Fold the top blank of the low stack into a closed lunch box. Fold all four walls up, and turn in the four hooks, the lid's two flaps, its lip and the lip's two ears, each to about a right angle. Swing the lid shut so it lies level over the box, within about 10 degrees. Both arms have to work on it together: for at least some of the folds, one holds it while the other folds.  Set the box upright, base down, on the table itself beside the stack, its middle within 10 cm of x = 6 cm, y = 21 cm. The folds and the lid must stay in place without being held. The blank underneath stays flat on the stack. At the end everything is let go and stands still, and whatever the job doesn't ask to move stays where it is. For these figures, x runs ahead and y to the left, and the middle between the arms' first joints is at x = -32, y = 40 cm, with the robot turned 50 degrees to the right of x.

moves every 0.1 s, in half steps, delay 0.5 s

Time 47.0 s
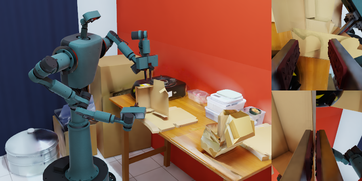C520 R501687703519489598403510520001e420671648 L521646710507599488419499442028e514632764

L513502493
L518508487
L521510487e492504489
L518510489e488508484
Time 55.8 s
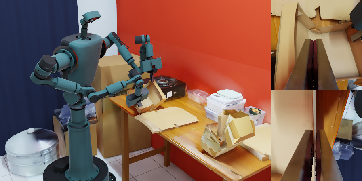C520 R499695714491578562415527454001e435654654 L527656727510599490415504448000e511646772

L489516515523508504500
L490516513521506503500e512482502
L492512509519506504500e515480506
L493512512519506504500
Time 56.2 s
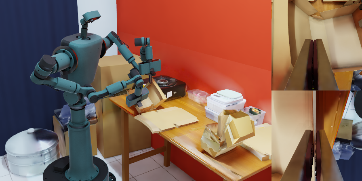C520 R499695714491578562415527454001e435654654 L525659729508600505412509454000e513643772

L492512509517506503500
L493510508514504503500
L493508508512504502500
L493508508512504502500e505490498
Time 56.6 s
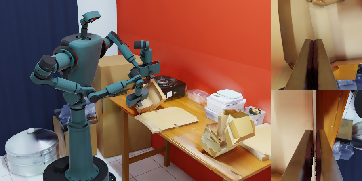C520 R499695714491578562415527454001e435654654 L523662732506598521409514460000e514641771

L494508506511504501500e506490501
L495506504509504500500
L497506505511504501500
L497506505508504502500
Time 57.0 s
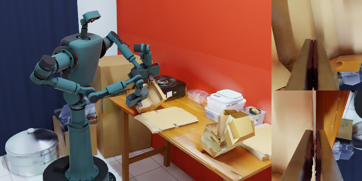C520 R499695714491578562415527454001e435654654 L522665734505595531408516464000e514640770

L496504503506502501500
L496504503506502501500
L495504504508502502500
L497506505508502502500
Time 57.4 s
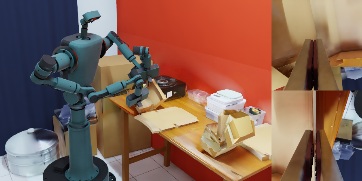C520 R499695714491578562415527454001e435654654 L520667735505592539407518468000e515639769

L497506505508504502500
L495506504508504502500
L495506504508502502500
L497506505507502499500
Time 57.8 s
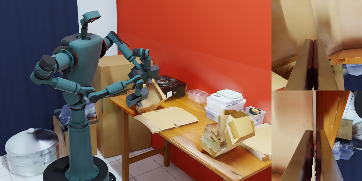C520 R499695714491578562415527454001e435654654 L520667736504590543406519470000e514638769

L497504505507502499500
L496502503506502501500
hold
hold
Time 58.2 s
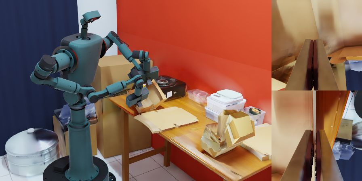C520 R499695714491578562415527454001e435654654 L519669737504587548406519473000e514638768

hold
hold
L501512507
L502520513
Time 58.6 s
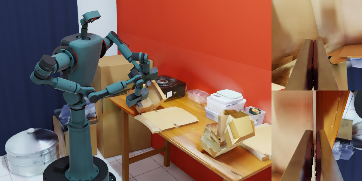C520 R499695714491578562415527454001e435654654 L519669738505585552405520475000e513639767

L501522514
L500524516
L500524516
L502524517
Re505502487 L502520513
Re505502487 L494502510
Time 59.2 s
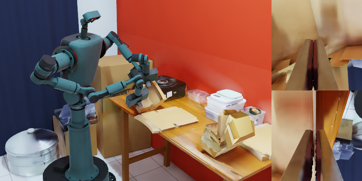C520 R499695714491578562415527454001e435654654 L519672740505585552405520476000e513641769

L487488511e491514500
L483484509e490512497
L483482506
L487486502
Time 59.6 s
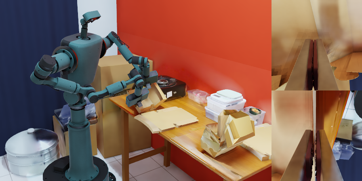C520 R499695714491578562415526454001e435654654 L519677743505585552405520476000e513644772

L487488507
L484486512
R498500499505504496499 L493498496497510501500e516482509
R497500501510510490499 L505508480496522503500e523472508
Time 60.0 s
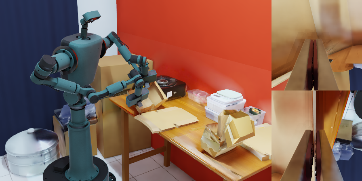C520 R500695714491578562415527454001e435654653 L516674745505585552405520476000e512646773

R496500500510510490499 L510510478496522500500
R496500500508510491499e463534497 L511512481496520500500
R496502500509512489499e458534497 L511516481496522503500
R494504499509510489499 L511516481496522500500
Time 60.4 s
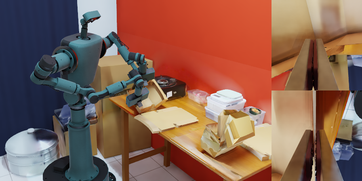C520 R499695714493577563415528456001e434656653 L513672745506586551404519479000e512646772

R493502501509510489499 L511518481496520500500e490516497
R495500502510510490499 L510520483497520501500e484526496
R496502500509510491499 L509522484497520501500
R497502501506506494499 L509512489497512501500
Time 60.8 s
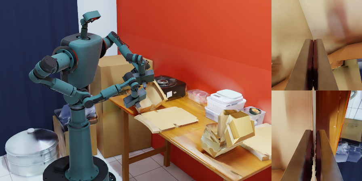C520 R498695714504573568414538465001e425663654 L515675741513587547402517495000e514643773

L508514491497512501500
L511518488496518500500e485526503
L510522487496518500500
L508520491497514501500
